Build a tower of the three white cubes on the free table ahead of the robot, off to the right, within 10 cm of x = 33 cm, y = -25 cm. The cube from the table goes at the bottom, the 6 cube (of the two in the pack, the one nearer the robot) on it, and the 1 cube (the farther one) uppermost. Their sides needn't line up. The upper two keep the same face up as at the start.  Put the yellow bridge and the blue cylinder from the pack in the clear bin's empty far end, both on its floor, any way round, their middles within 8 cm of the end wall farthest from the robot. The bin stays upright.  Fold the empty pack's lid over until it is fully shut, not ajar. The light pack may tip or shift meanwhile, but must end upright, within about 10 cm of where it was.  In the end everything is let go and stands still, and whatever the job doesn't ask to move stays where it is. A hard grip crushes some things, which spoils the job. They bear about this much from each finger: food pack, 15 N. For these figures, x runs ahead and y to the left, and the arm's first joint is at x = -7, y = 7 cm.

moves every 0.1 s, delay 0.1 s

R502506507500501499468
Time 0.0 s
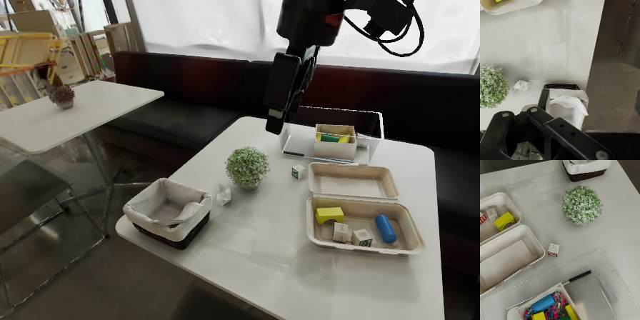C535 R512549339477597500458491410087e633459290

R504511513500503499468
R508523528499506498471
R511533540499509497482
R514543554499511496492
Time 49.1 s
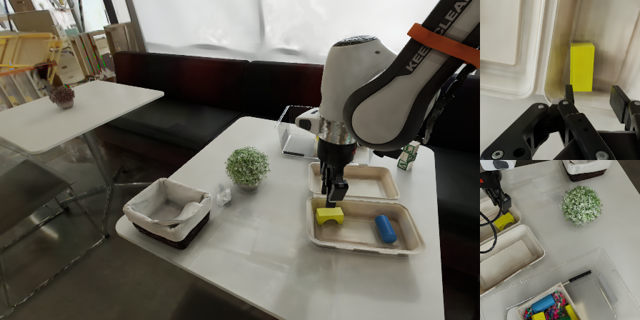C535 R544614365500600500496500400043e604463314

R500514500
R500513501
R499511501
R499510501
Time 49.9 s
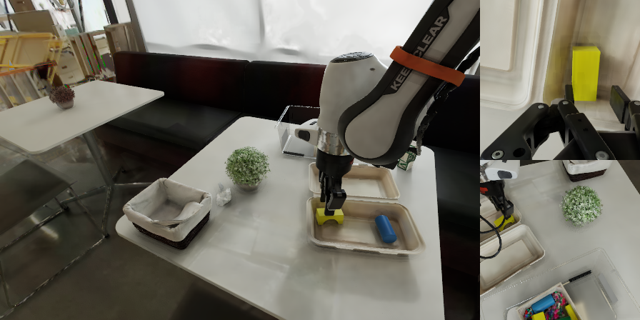C535 R544620365500600500497500400043e599466318

R499504500
R499502499
R499500499
hold
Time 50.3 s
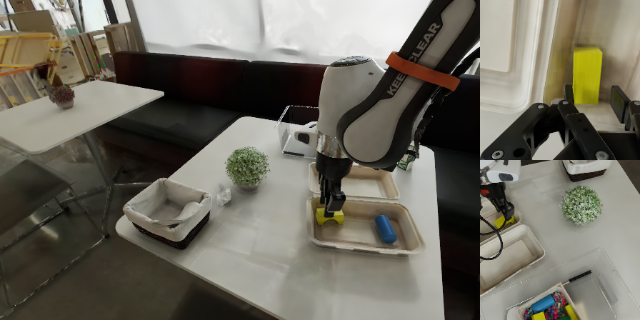C535 R544622366500600500497500400043e598467319

hold
R499505499
R500509500
R500512500
R501511501
R501511501
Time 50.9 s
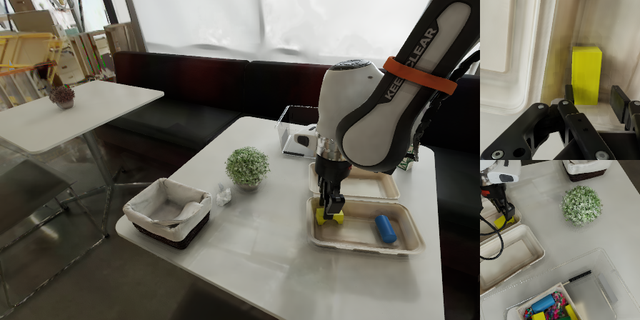C535 R544623365500600500497500400043e597467319

R500510502
R500510502
R500510502
R500509501
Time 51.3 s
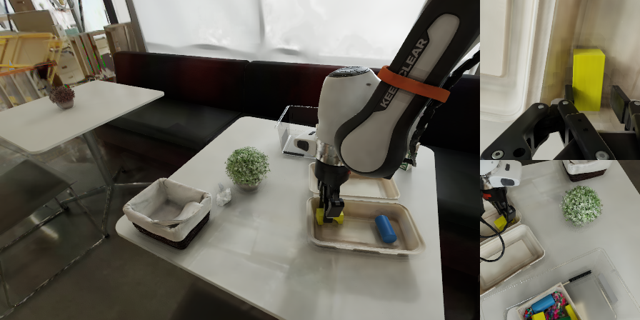C535 R544626365500600500497500400043e595469321

R500506501
R500503501
hold
hold
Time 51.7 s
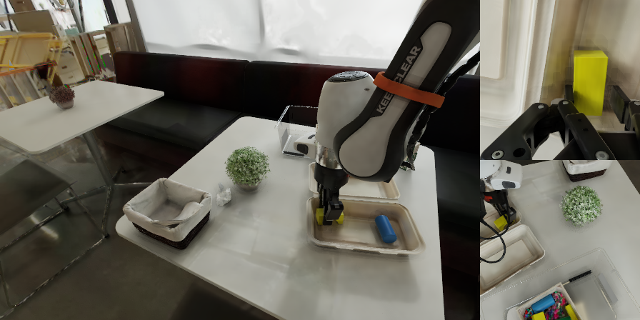C535 R544628365500600500497500400043e593470322

hold
R501500500500500499460
R501500500500500499460
R500500500500500499460
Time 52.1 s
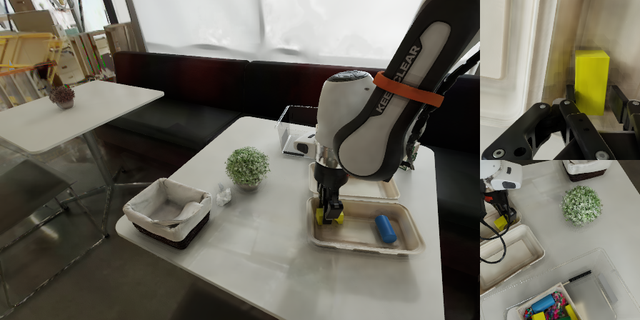C535 R544628366500600499497499400035e594470322

R501500500500500499470
R501500499500500499470
R501500499500500499470
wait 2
R501491499
R501482499
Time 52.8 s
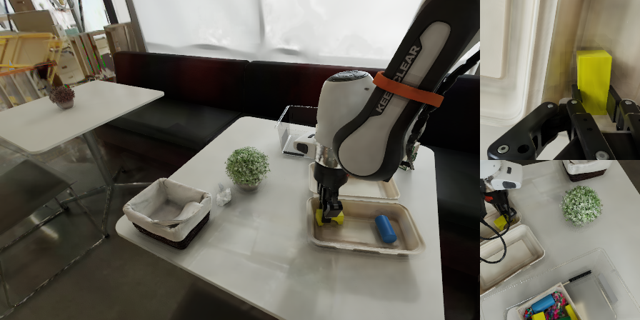C535 R544628366500600500497500400029e594470322

R501463502
R501445505
R502432521500504501490
R503426535500506501490
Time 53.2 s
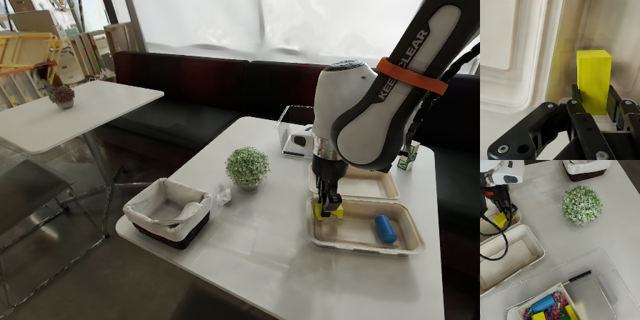C535 R543621367501600499498499400029e597468320

R504438554499508501490
R504453567498509501490
R504468576498509501490
R502479580497508500490
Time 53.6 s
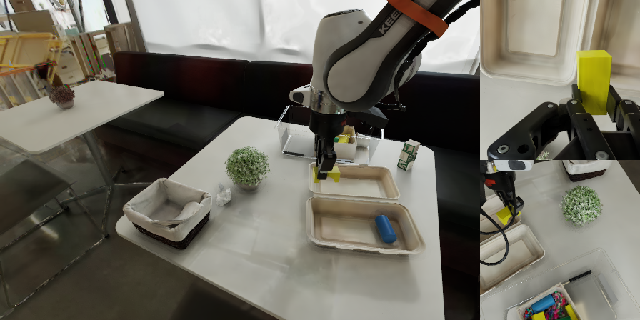C535 R543603382499600499490499401029e605464317

R498485581496508501490
R493488582495508501490
R491489584495508501490
R490489585495508502490
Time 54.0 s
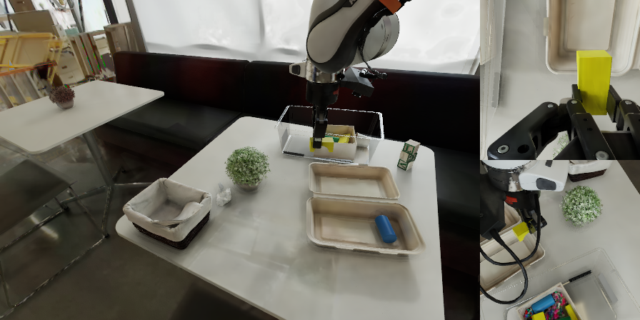C535 R545596406499600498480498402029e602467324

R490488586495508502490
R490488586495508502490
R489488586495508502490
R488488587495508503490
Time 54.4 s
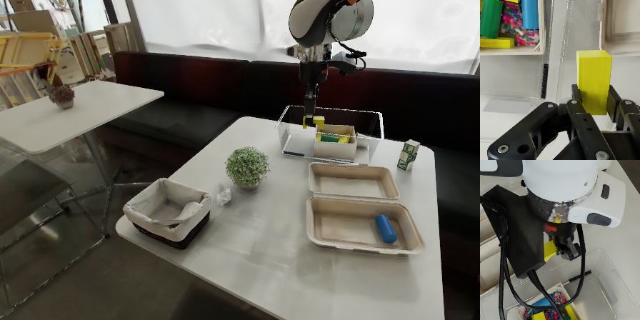C535 R545591430499600495471495404029e597476337

R487495582495507503490
R487502577496507503490
R487515557497505502490
R487525539497503502490
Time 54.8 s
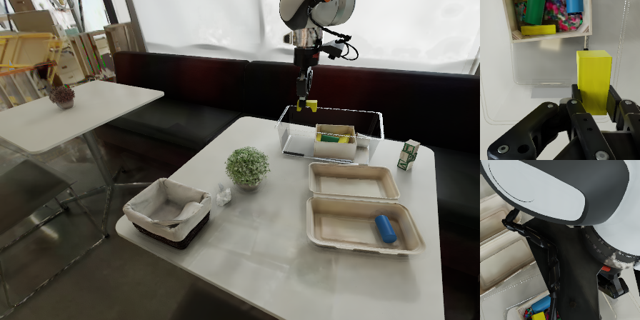C535 R544588451498600492463492407029e593489350

R487522522498502502490
R488513511498502503490
R491503506499502503490
R493496503499502503490
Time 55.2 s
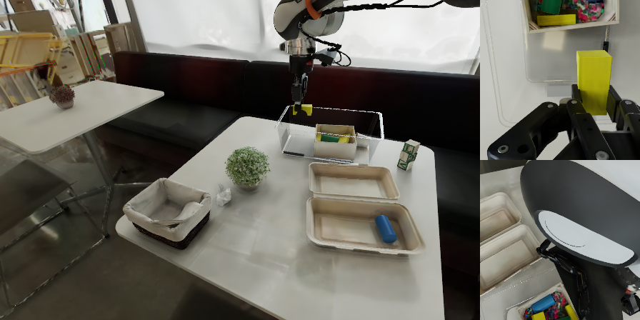C535 R543596458499600492463492408029e590499357

R495494501498502503490
R496495500498502503490
R497498501498502503490
R498500501
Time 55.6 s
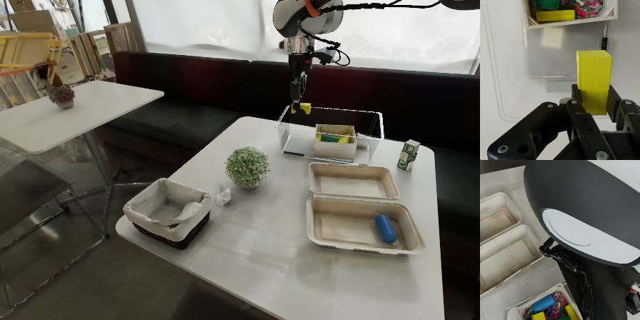C535 R542594459497600491462491408029e590500357

R498502501
R498502500
R498502499
hold
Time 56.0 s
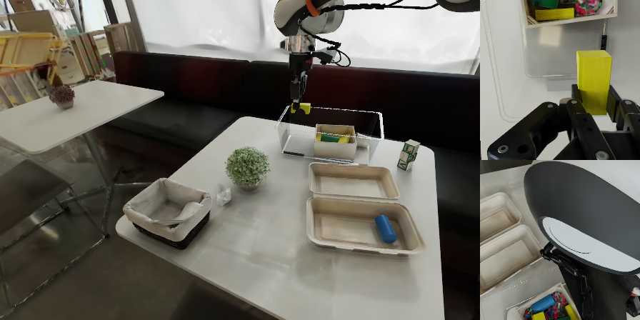C535 R542594459496599490461489408029e591500358

hold
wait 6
R500510498
R500521496
R500536495
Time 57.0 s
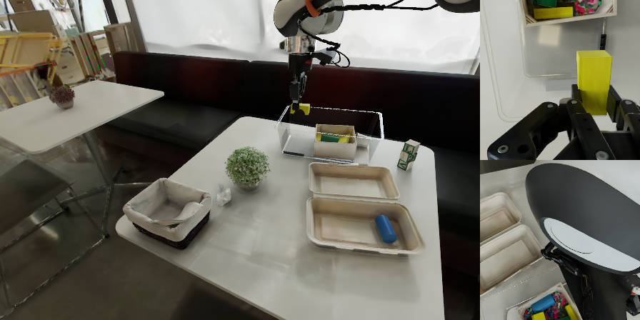C535 R541595459495599490461489408030e590501358

R500547495501499500490
R500545497
R499547497
R499544498
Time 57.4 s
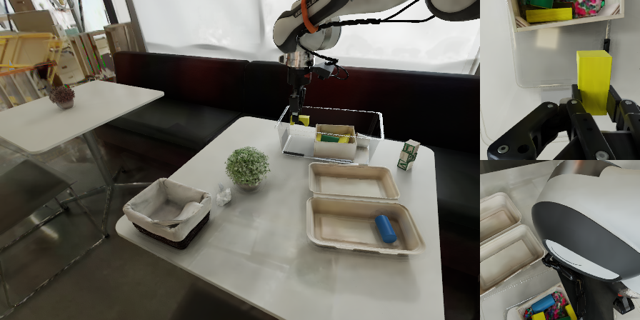C535 R541606457496599489461488409030e589504359

R499539498
R499535499
R499529499
R499525500
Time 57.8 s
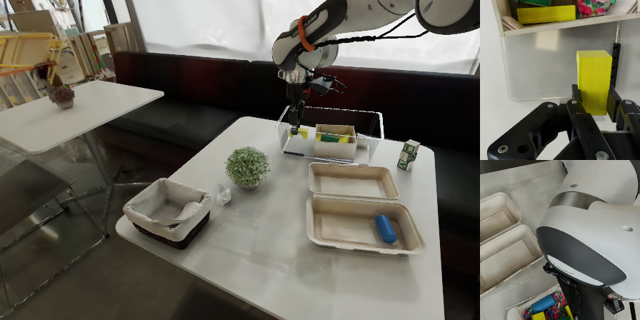C535 R541617456496599489461488409030e588508361

R500520500
R500517500
R500515500
R500514500
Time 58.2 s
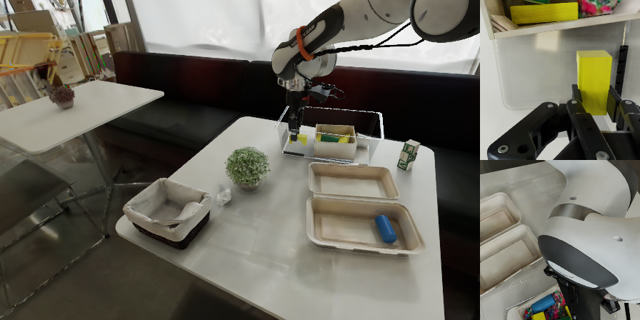C535 R540623455496599489461488409030e587510361

R500514500
R500514501
R501513501
R501510501
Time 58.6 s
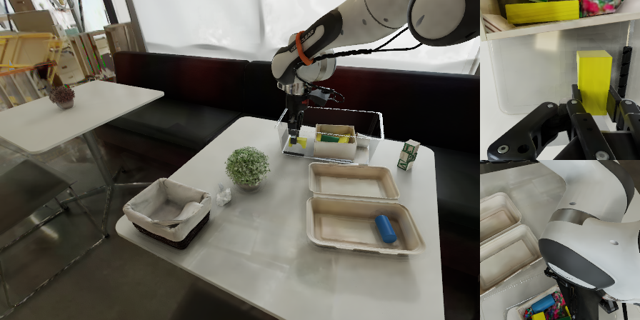C535 R540626455496599489461488409030e587512362

R501507501
R500505502
R500504502
R500504502
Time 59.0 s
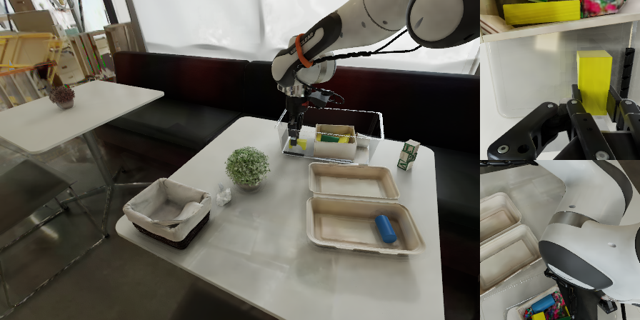C535 R540627455496599489461488409030e587512362

R501504502
R501504501
R501503499
hold
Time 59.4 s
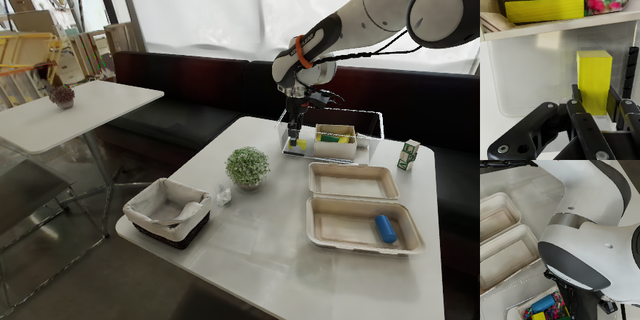C535 R540628456496599490461489408030e587512362

hold
hold
hold
hold
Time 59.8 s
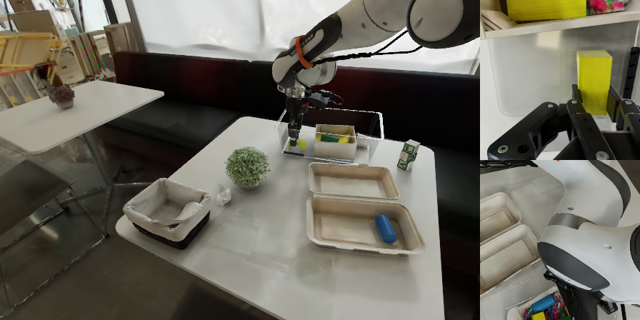C535 R540628456495599490462489408029e587512362

hold
hold
hold
hold
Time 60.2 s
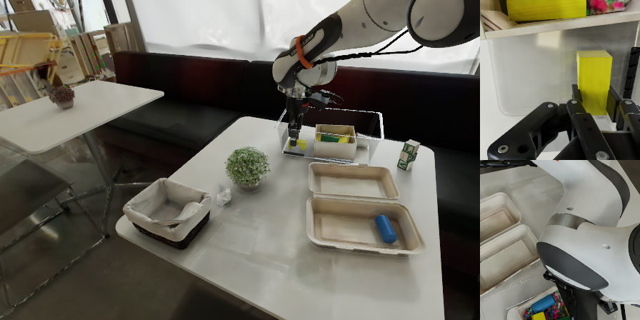C535 R540628456495599490462489408029e587512362

hold
R501500499500500499514
R501500499500500499511
R501500499500500499511
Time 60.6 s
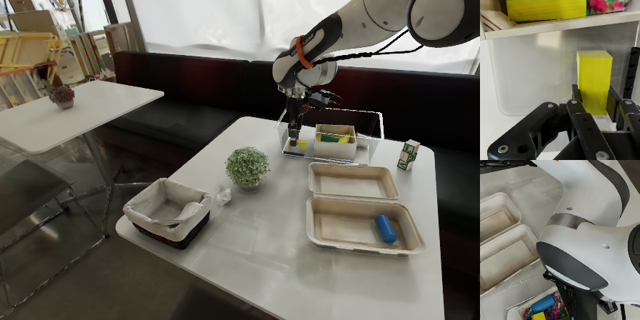C535 R540628456495599490462489408032e587512362

R500498500500500499505
R499495503
R498494505
R499494505
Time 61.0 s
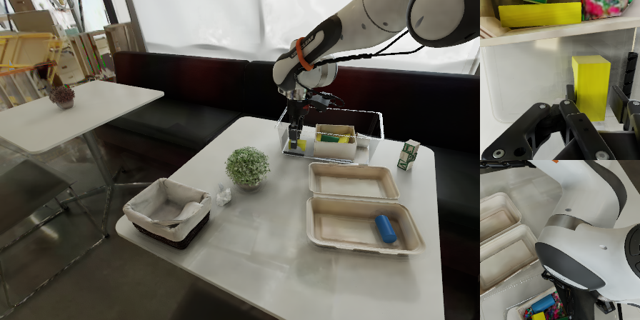C535 R540629454496599489462489408041e587512362

R500495505
R500497504
R501499502
hold
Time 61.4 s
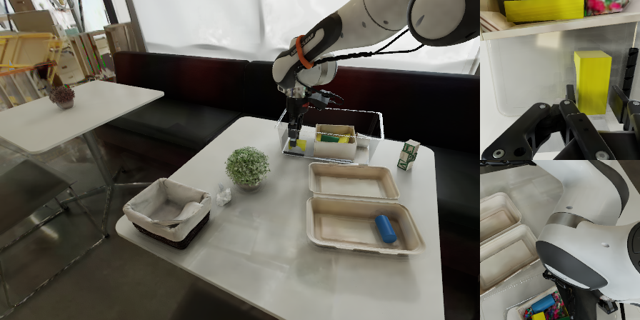C535 R540628455495599490462489408041e587512362

hold
hold
hold
hold
R501502499
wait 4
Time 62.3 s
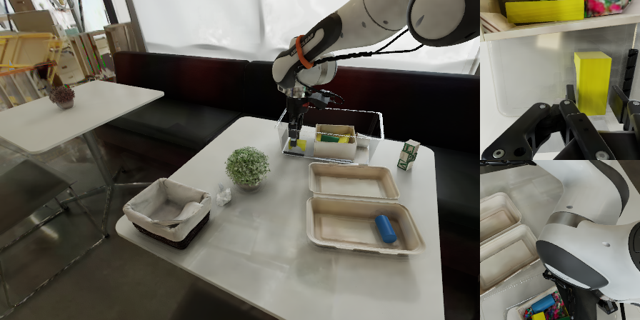C535 R540628455496599490463489408041e587512362

hold
hold
hold
hold
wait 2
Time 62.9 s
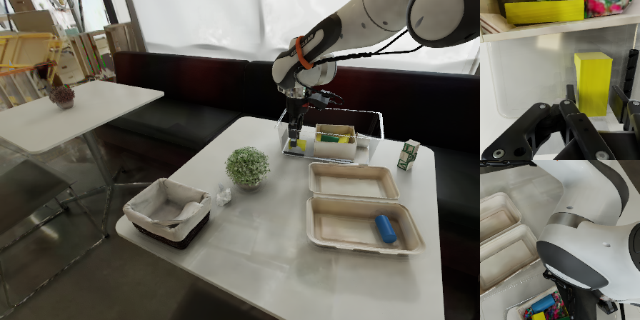C535 R540628455496599490462489408041e587512362

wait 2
R501490501
R501481502
R502461503
R503444503
R504424503
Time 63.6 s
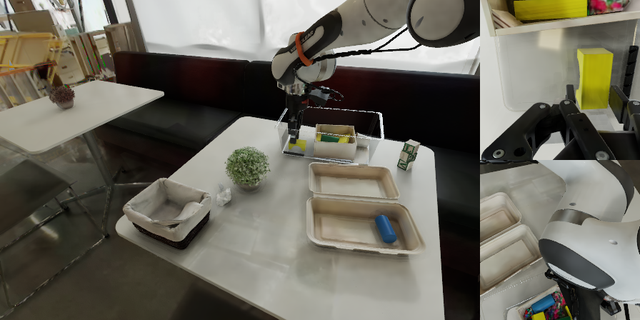C535 R540624457497599491462490408041e587511361

R505412502
R510412488500505501515
R515417474500510500515
R522447448500517499512
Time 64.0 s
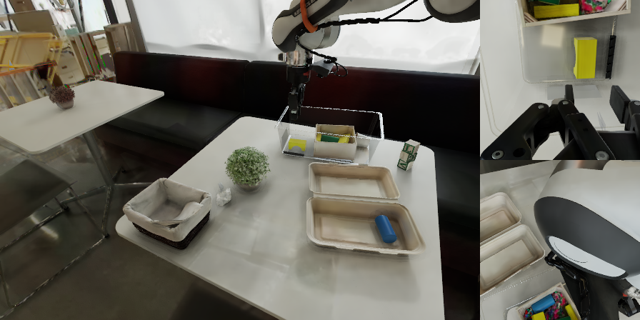C535 R541600459496600492460491409048e590501358

R528475424499523499500
R531500407499526499500
R533515399500527499500
R535520396501528499500
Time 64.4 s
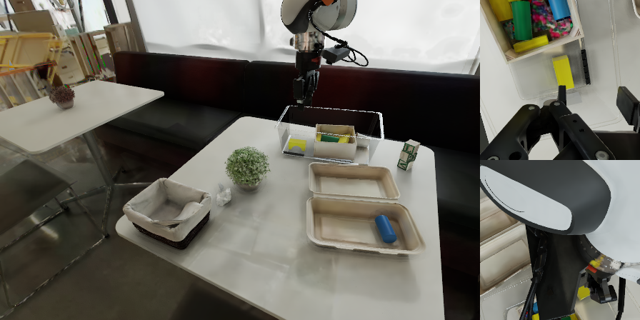C535 R546591445497600492440492420056e593485347

R536519395502528499500
R536517396502528499500
R535515397503528500500
R534514398503528500500
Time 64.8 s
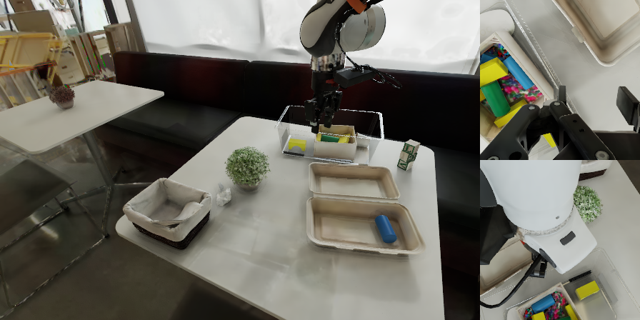C535 R554599420499600492420495441056e599473333

R534514399503527501500
R533514400503527501500
R532514402503527501500
R532513404504528501500
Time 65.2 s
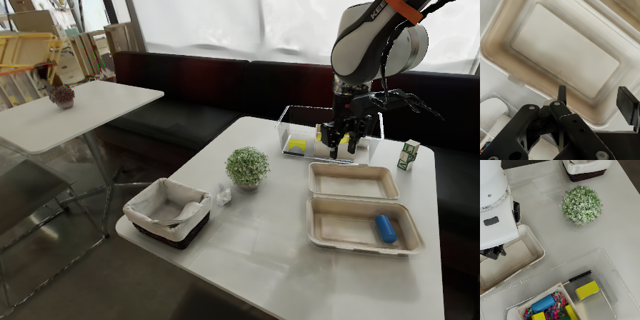C535 R563606395501600493406499466056e607465321

R531513405504528501500
R528512410504526502500
R524510415503524502500
R519506430503519503500
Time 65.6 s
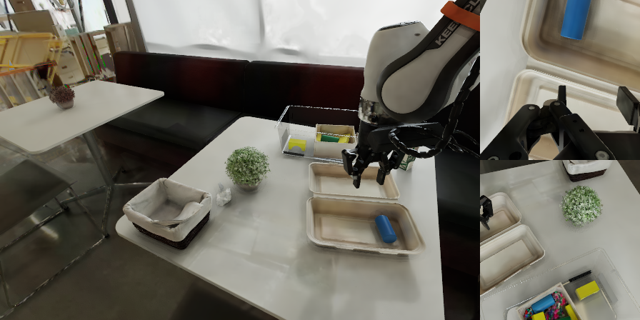C535 R572612371503600494400503494056e616461312

R515504444503515503500
R511500464503509503500
R507497479503505503500
R505496489503502503500
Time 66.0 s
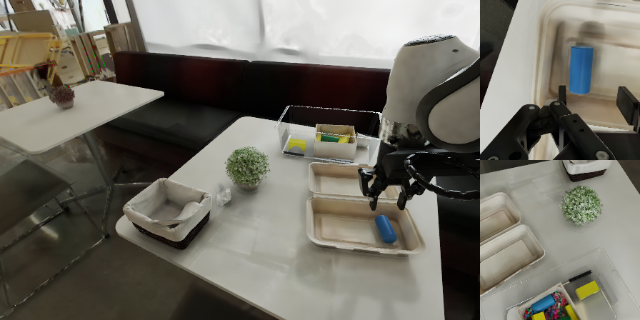C535 R575614357503600495400503509056e621459306

R504496493503501503500
R504496494503500503500
R504497493502500503500
R503497493502500502500
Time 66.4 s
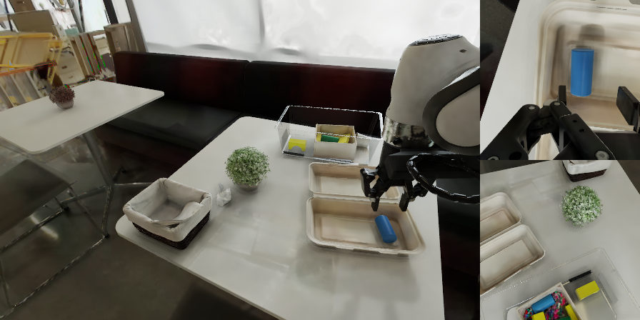C535 R575614356502600496401502510056e623459305

R502497495
R501498497
hold
hold
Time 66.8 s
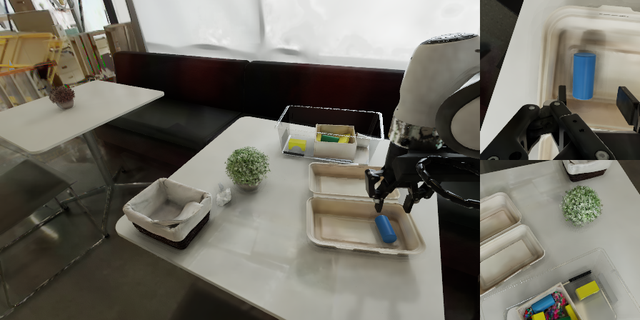C535 R576613354500600497401500510056e625459303

R499501502
R499501502
R499501502
R499501502
R499501502
R499501502
R499501502
R499502501
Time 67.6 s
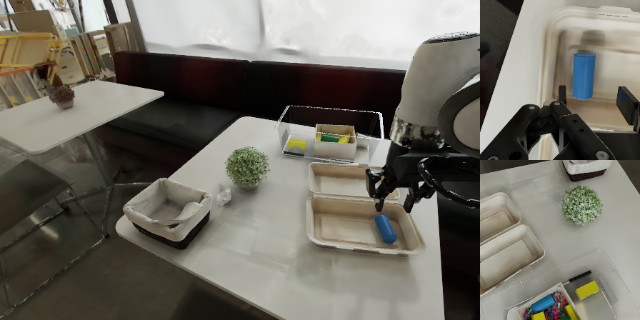C535 R576613354500600498401500510056e626459302

R500502501
R500502500
hold
hold
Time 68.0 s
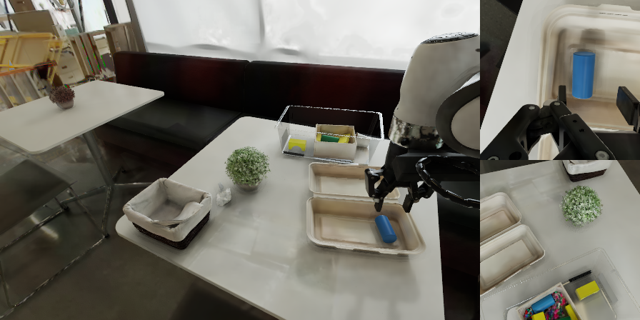C535 R576613354500600497401500511056e625459303

hold
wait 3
R499509500500499501500
R499518500
R499526500
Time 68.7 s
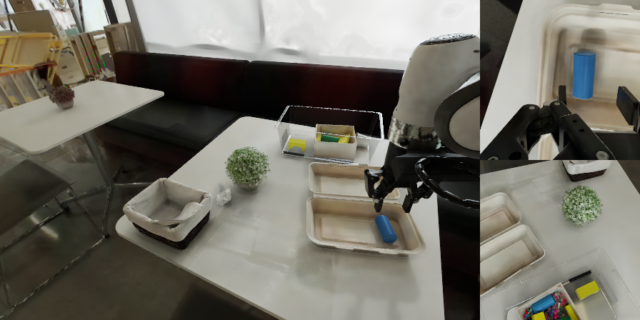C535 R576614355500600497401501510056e624459304

R500530499
R501529500
R502523502
R502518504
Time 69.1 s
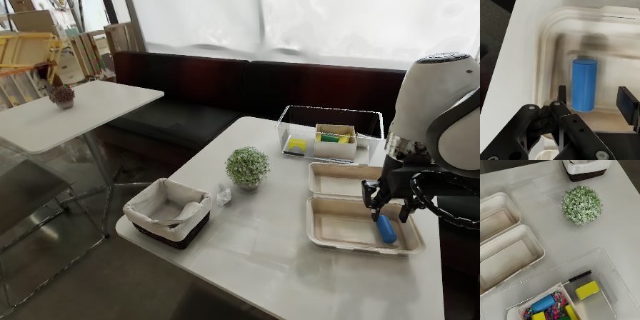C535 R575621353500600497401500511056e616460310

R501514505
R501512504
R501512504
R501512503
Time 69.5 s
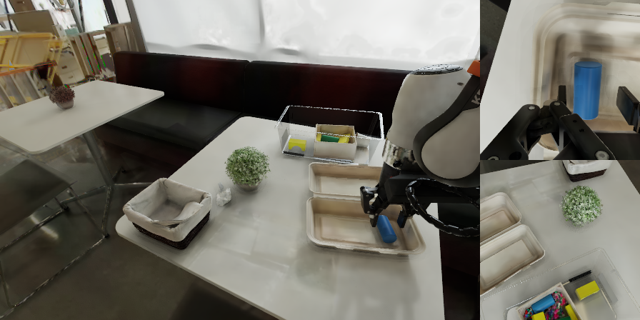C535 R576625354500600497401501511056e610462313

R501512502
R501509503
R502506504
R503503505
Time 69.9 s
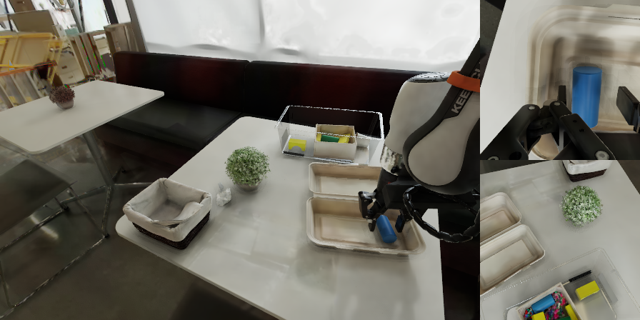C535 R575628353500600496401501511056e606463315

R504501505
R504500505
R504500504
R503500502500498500460
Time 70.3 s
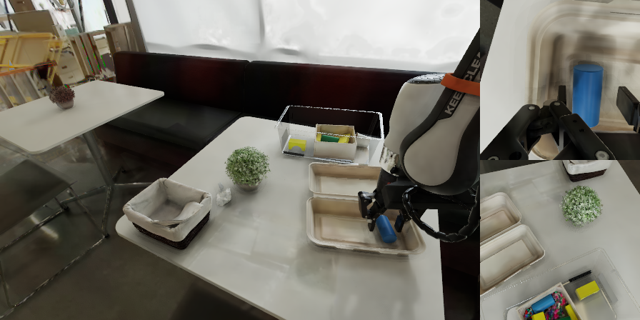C535 R575628354500600497401500511056e605464316

R502500500500498500460
R501500499500499500460
R501500499500499500460
R500500499500500500468
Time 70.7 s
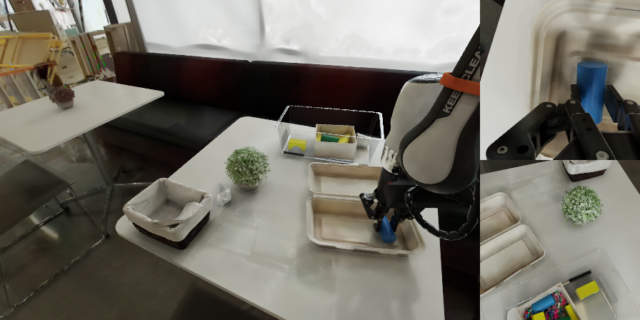C535 R576628354500600497400500509030e605464316

R500500499500500500471
R500500499500500500471
R500500499500500500471
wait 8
R500491500
R501481500
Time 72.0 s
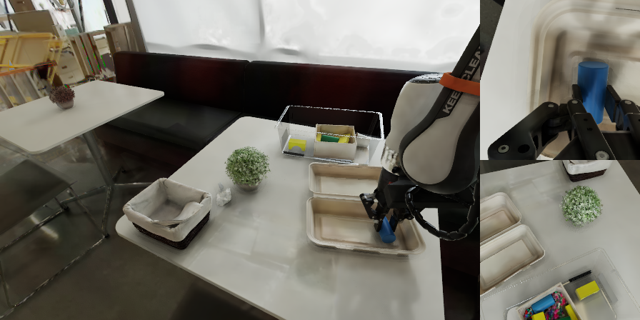C535 R576628354500600497400500509029e606463316

R500461504
R498442505499500500490
R493431522500494500490
R488426538501489499490
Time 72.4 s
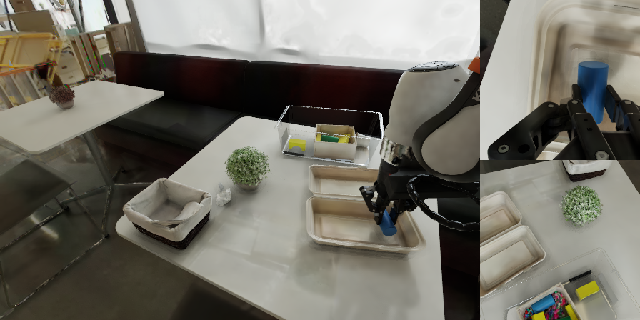C535 R575622356501600497400501505029e613461313

R485439560502483498490
R484455574502478496490
R485471584502474494490
R485482589502472492490
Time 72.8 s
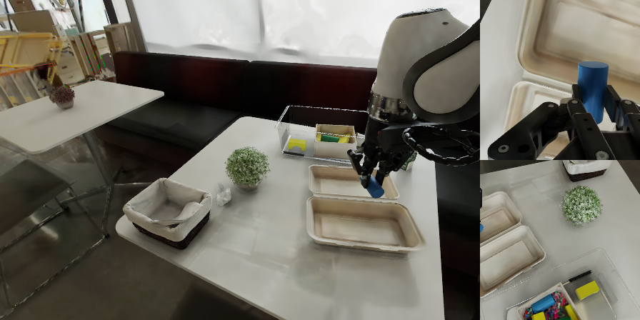C535 R568604371499600500401499488029e623459306

R484489592502471491490
R482491593501471490490
R481492594501472490490
R480491594501472491490
